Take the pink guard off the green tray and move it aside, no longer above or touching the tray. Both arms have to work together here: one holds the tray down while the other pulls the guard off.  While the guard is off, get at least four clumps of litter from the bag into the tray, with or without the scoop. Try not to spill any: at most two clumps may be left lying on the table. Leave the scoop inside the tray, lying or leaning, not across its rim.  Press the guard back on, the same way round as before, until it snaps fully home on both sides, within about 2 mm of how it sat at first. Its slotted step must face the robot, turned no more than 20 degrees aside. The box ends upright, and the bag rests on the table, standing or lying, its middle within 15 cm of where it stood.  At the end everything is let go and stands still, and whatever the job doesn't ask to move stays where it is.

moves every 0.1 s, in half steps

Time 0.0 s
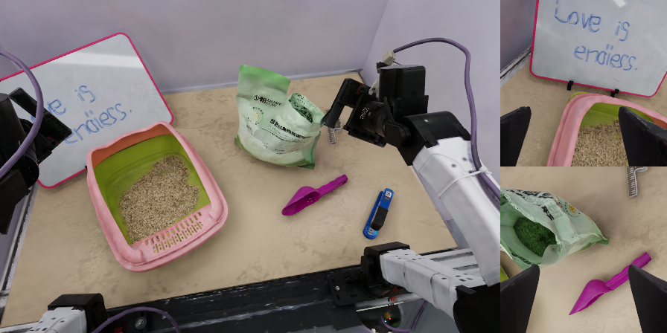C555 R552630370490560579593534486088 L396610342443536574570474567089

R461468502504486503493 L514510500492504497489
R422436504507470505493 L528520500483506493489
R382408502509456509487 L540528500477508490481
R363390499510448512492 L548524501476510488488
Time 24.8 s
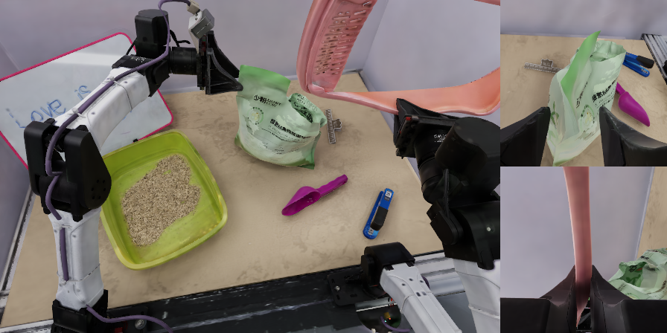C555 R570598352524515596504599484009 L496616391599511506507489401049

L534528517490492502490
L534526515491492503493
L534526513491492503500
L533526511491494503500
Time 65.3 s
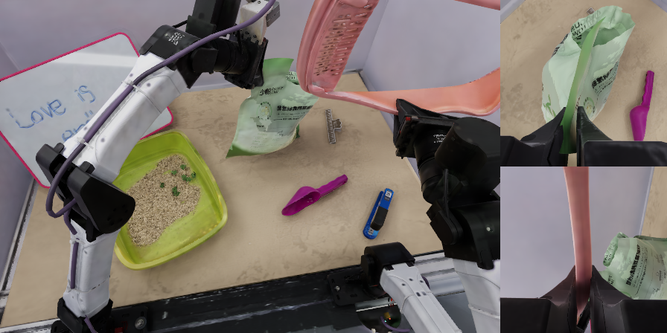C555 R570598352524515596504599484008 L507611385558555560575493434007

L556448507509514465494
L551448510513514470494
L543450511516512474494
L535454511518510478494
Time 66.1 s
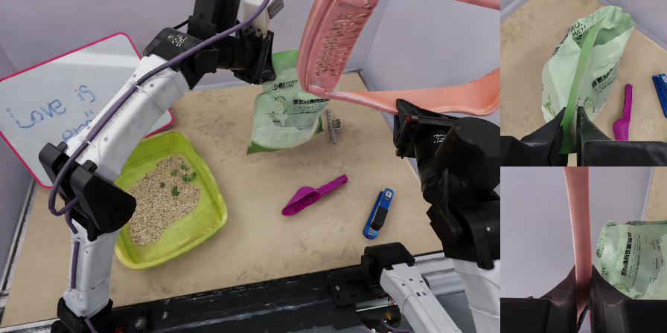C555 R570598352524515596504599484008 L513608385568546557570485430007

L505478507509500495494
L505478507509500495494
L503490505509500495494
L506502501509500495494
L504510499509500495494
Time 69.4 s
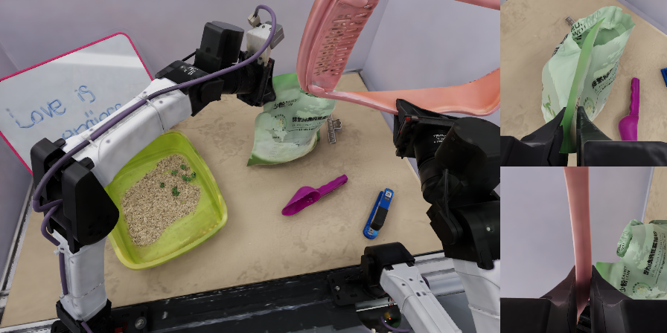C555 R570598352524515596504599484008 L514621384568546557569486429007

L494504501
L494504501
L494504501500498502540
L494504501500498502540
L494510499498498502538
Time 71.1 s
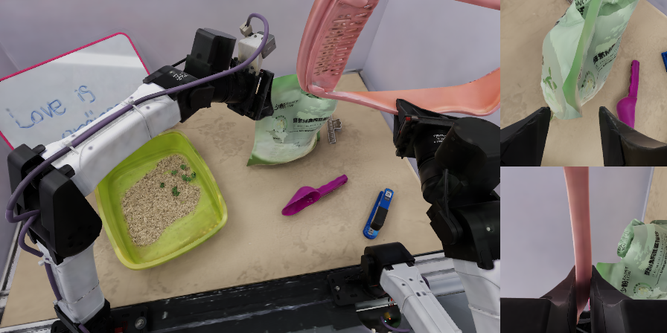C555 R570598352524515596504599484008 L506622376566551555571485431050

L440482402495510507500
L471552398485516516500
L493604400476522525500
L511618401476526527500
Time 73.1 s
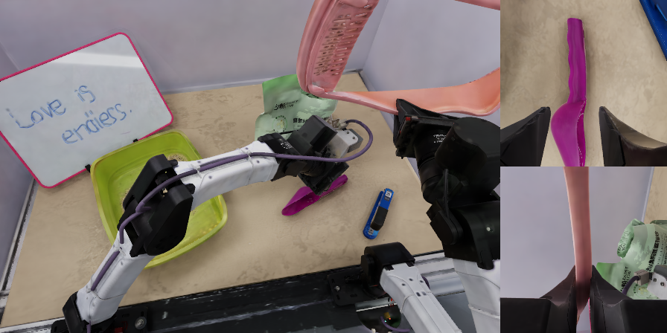C555 R570598352524515596504599484008 L548667354562571533551496414050

L535466522516502488500
L525472510511502492500
L523472508511504492500
L523472506511504492500
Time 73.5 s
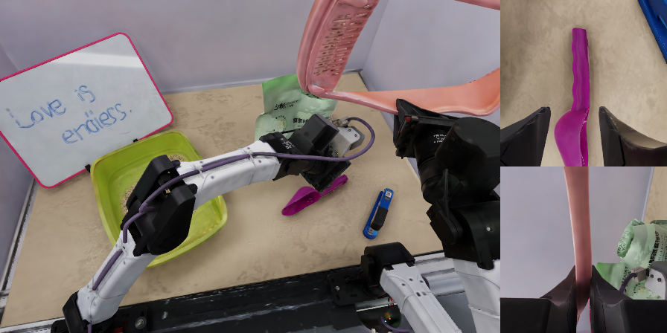C555 R570598352524515596504599484008 L549667356562570535552497414050

L523472506509504491500
L521474505509504493500
L516478504507504495500
L507488505
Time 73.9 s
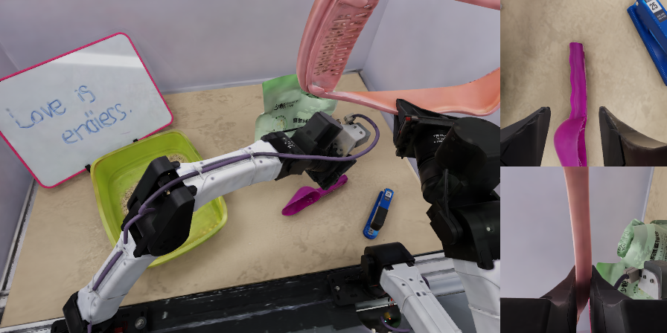C555 R570598352524515596504599484008 L552663356565566537550499413050

hold
L498508500
L498508500
L496506499
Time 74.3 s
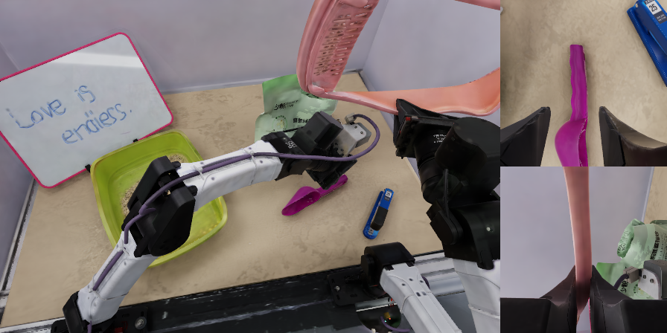C555 R570598352524515596504599484008 L552663356565566537549500413050

L498504500
hold
hold
L502528502495498505500
L507554505492498511500
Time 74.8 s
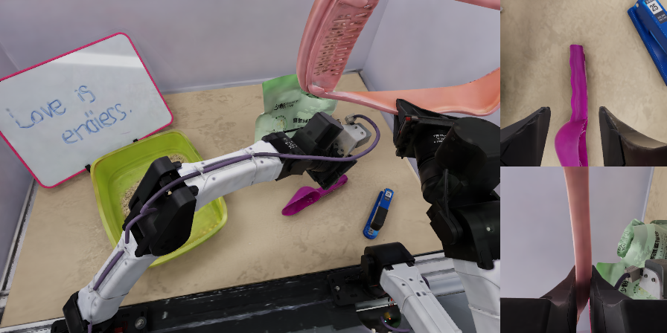C555 R570598352524515596504599484008 L553664357565566537549500413050

L511580508489498519500
L504592503486498522500
L494576497486498522500
L489560490489498519500
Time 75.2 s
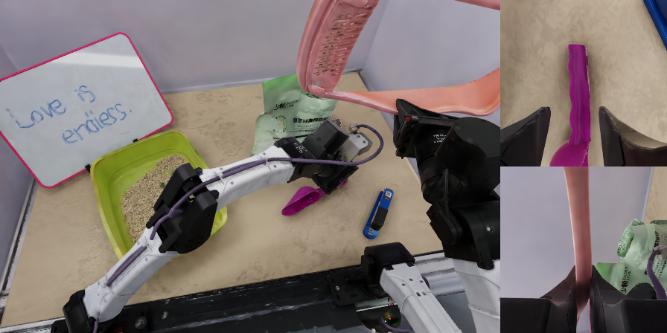C555 R570598352524515596504599484008 L555677359560573534550499413050

L491542491492500513500
L493534493495500509500
L493528491495500507500
L493528491495500505500
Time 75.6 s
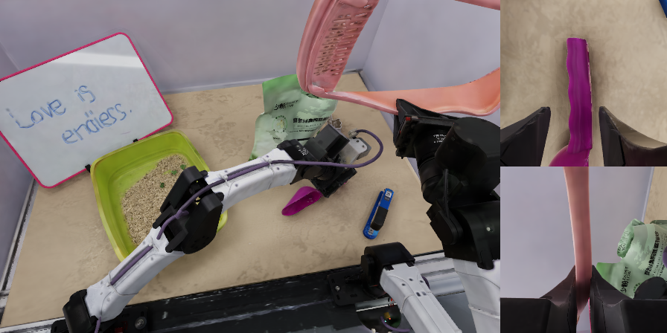C555 R570598352524515596504599484008 L555681359558575533550499413050

L493526491
L493526493
L493532493
L493536491
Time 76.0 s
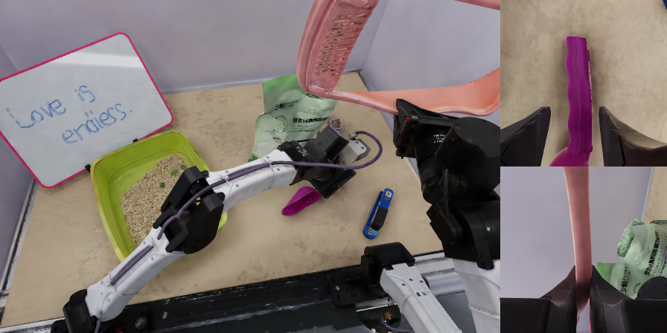C555 R570598352524515596504599484008 L555682359557575533550499413050

L493534493
L495532493
L495530493
L493530493
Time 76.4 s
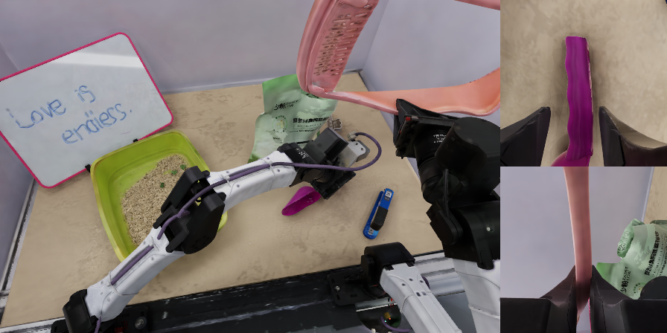C555 R570598352524515596504599484008 L555683359558575533550499413050

L491528491497500506460
L491528491497500506460
L491526491497500506462
L491526491497500506477
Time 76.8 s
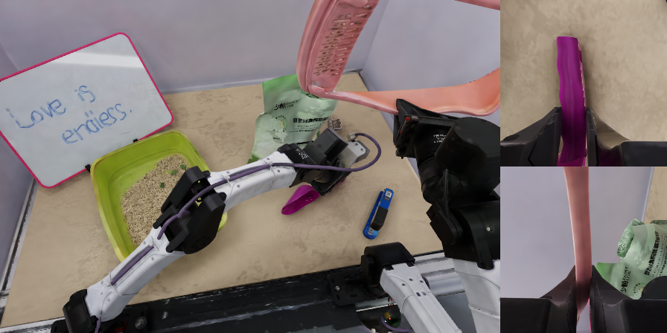C555 R570598352524515596504599484008 L555684359558574533550499413024

L491526491495500505477
L489524490495500507477
L486524488495500507490
L486524488495500507490
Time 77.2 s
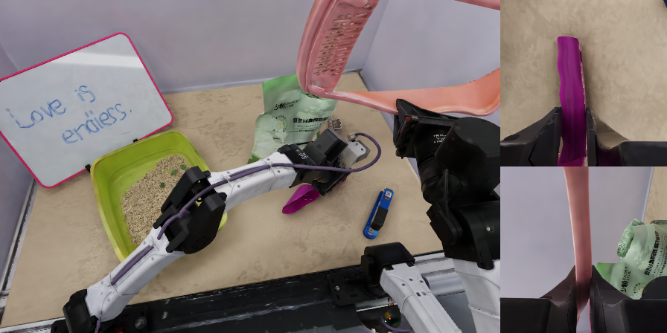C555 R570598352524515596504599484008 L556684359559573534550500413024

L486524488495500507490
L485524490495500509490
L486524488495500509490
L485524490495500509490
L485524490495500509490
L485524490495500509490
L478490484495500509490
L471454481495500509490
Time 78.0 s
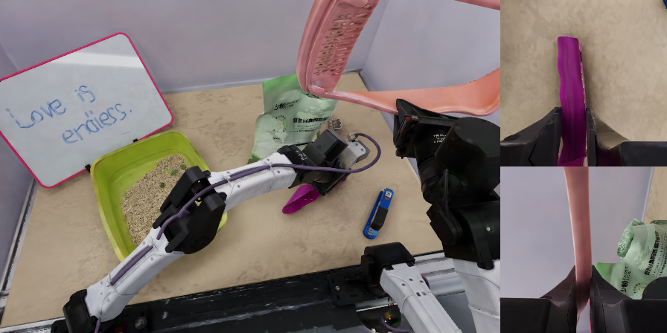C555 R570598352524515596504599484008 L556684359559573534550500413024

L458424473493500509490
L448390468495500507490
L433362459
L457366475503500492490
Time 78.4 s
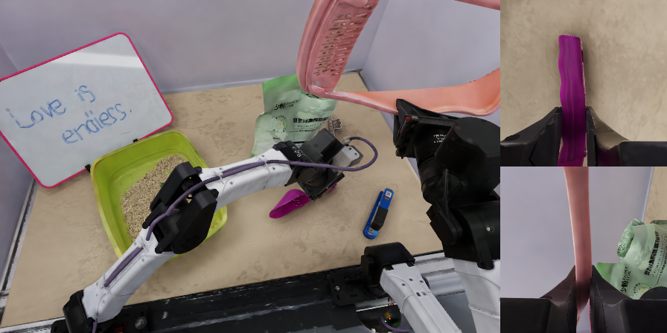C555 R570598352524515596504599484008 L545682352550582528550499413023

L459342479508500485490
L490356500514500478490
L468358495513496480490
L453354493514494478490
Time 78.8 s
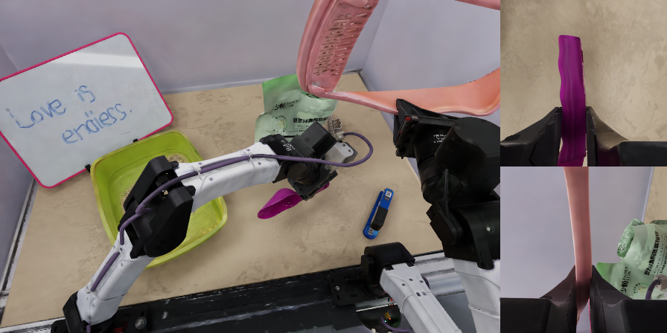C555 R570598352524515596504599484008 L537673347548583527550499413023

L432364497513484480490
L429364513518476476490
L443374528520472473490
L437396541520464475490
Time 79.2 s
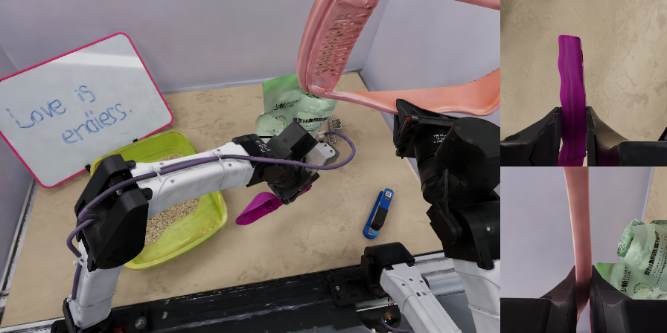C555 R570598352524515596504599484008 L524665342545584530555500416023

L432412548518458474490
L430418550518456476490
L428416549520454475490
L429412552522454473490
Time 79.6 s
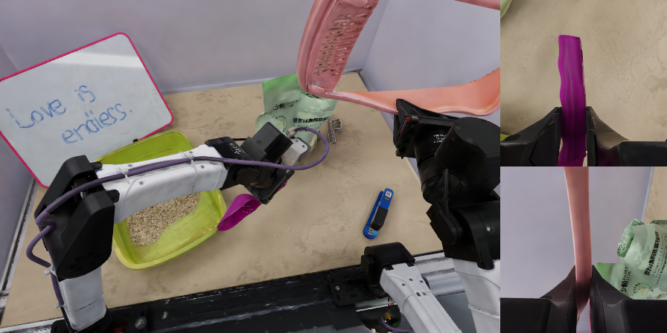C555 R570598352524515596504599484008 L510665343538584538568503427023

L428414549522452473490
L427416551522452475490
L425420551522452475490
L426424549522452477490
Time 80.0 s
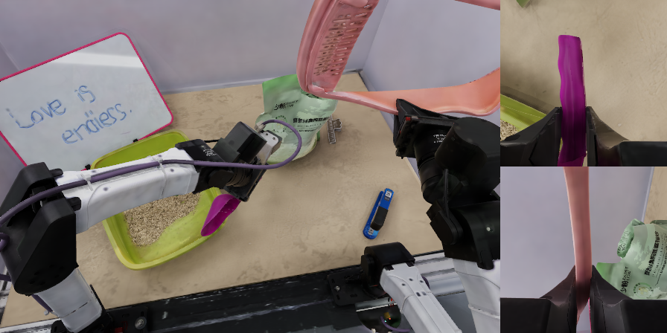C555 R570598352524515596504599484008 L496663345530583547581504441023

L420428546521452479490
L420428546523452479490
L418432546523454479490
L416434546523454481490
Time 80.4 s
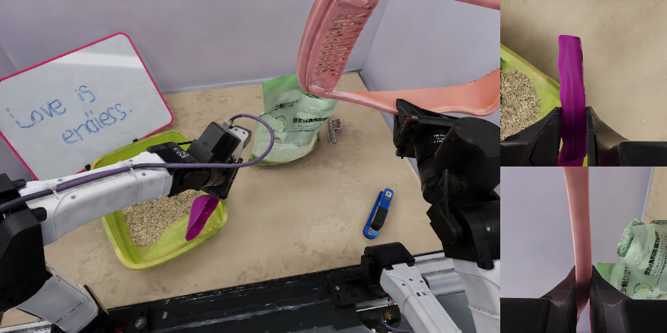C555 R570598352524515596504599484008 L481662346520582554591506458023

L416434546523452481490
L418436546523454481490
L415438541523454483490
L411442541523454485490
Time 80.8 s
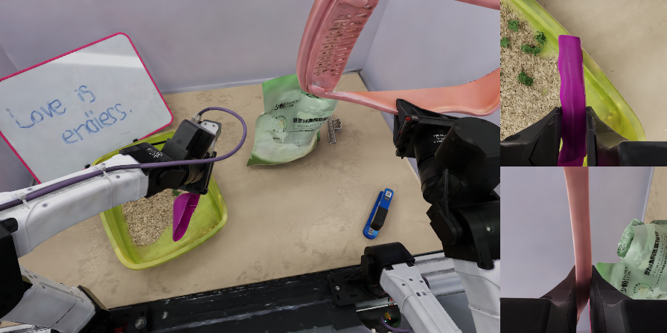C555 R570598352524515596504599484008 L467660349510580559597506476023

L409442538523454485490
L407446536520454487490
L404448534520454489490
L404450532520454491490
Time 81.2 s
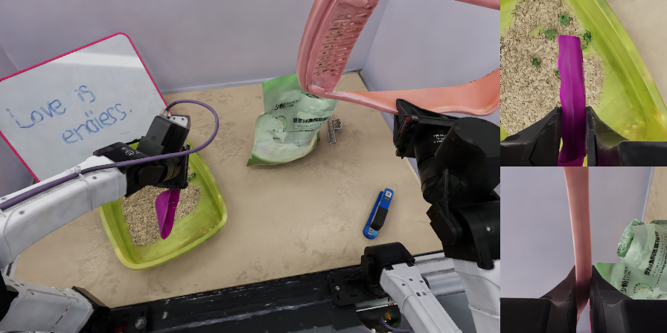C555 R570598352524515596504599484008 L453659351498579562600506495023

L402458529520454491490
L403466527520454491490
L423468526519462493490
L443490528521470493490
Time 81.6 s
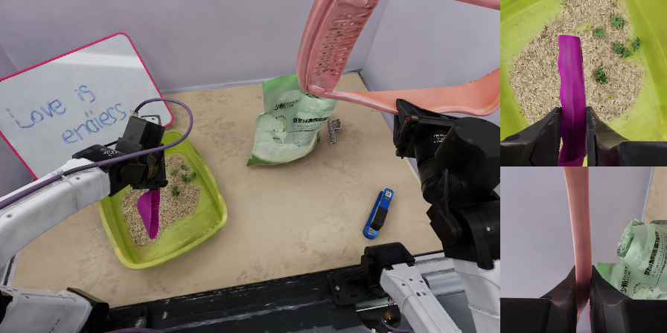C555 R570598352524515596504599484008 L440662351487579560599507513023

L463510531524478492490
L475530532524482492490
L486526540526486490490
L498512550528488490490
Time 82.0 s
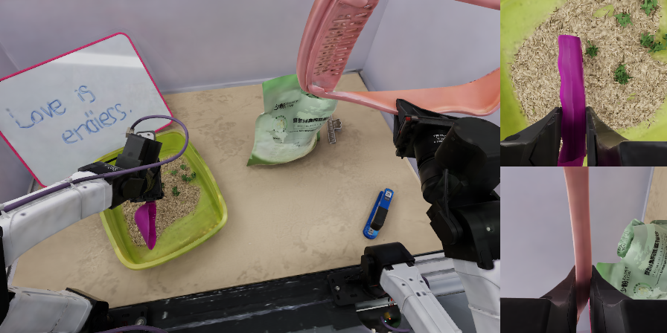C555 R570598352524515596504599484008 L435673348483580557598508517023

L504496555530490490490
L502488555528490490490
L502482553528490490490
L501484549526490492490
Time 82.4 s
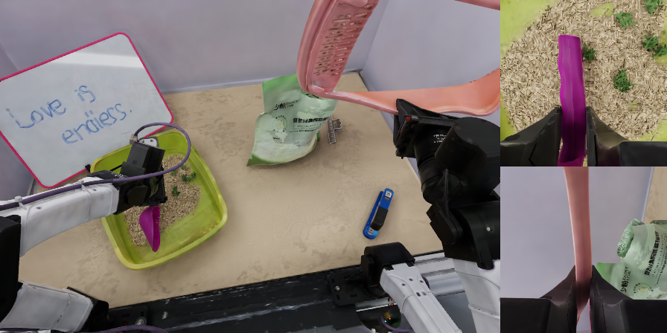C555 R570598352524515596504599484008 L436678350484579559598507518023

L499484546524490492490
L499476544524490492490
L499474544524490492490
L497474544524490492490
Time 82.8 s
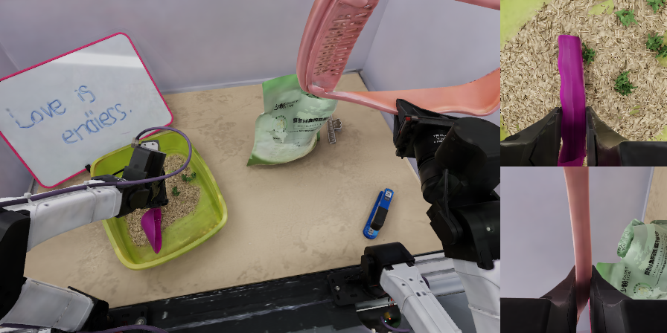C555 R570598352524515596504599484008 L436681350484579560598506518023

L497478544523490494490
L497480542521490493490
L497474542521490493490
L498472538519492493490
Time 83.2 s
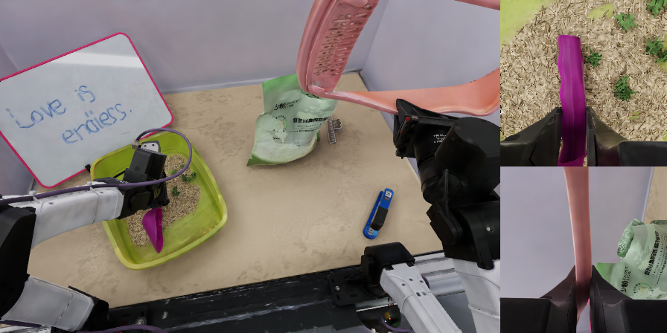C555 R570598352524515596504599484008 L436682351484577561598506518023

L496472536517492493490
L497472534517492493490
L497472534517492495490
L497472534517492495490
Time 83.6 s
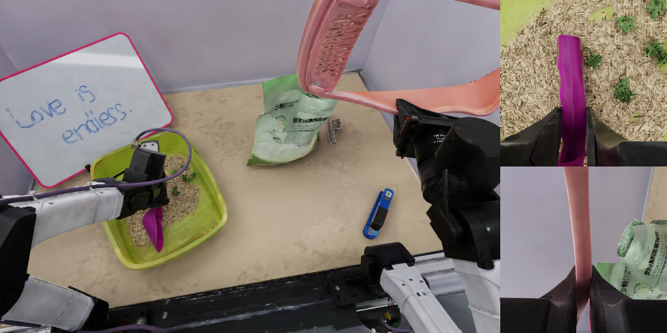C555 R570598352524515596504599484008 L436682352484577562598505519023

L499474532515492494490
L500476526513494496490
L501480520509496497490
L502484514507498497490
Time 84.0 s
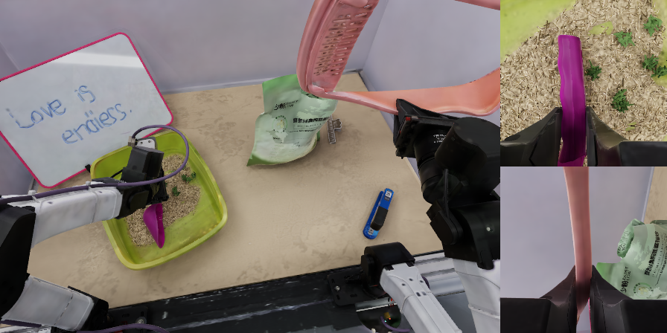C555 R570598352524515596504599484008 L435681354484574565598502522023

L502486512
L502486510
L503488509
L503490507
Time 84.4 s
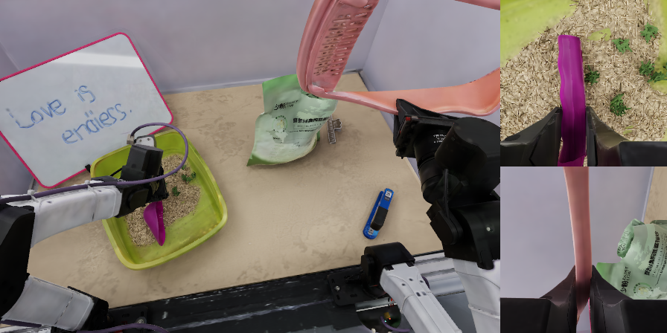C555 R570598352524515596504599484008 L435680355484574566597501522023

L502494502
hold
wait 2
L500498498500500500528
L500498498500500500528
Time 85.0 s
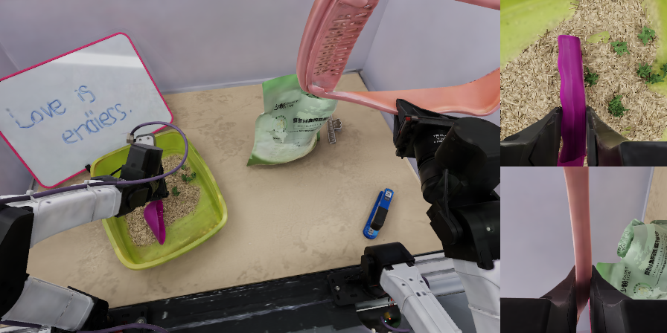C555 R570598352524515596504599484008 L436679356484573566597501522036

L500500498500500502526
L501502496
L501504496
L501504496
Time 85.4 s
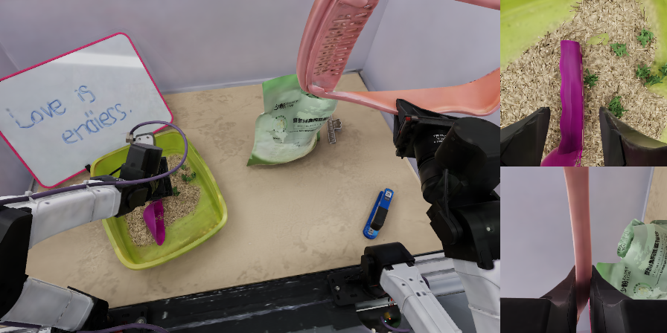C555 R570598352524515596504599484008 L435678356484573567597501523050

L501504496
L501504496
L499506496
L498482498
